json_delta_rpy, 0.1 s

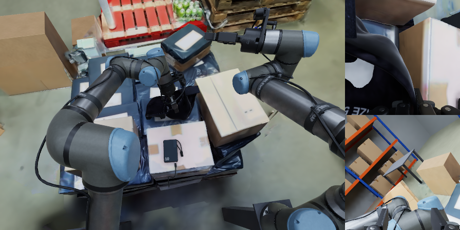R 627 -160 697, 40 91 -14, 62 -38 -69, 58. L 559 -47 299, -49 -27 -83, -85 -7 52, 9. Camera 125 25 1161, 43 -5 -90, -12 -99 0

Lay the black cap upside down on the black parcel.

{"left": {"grip": 0.45}}
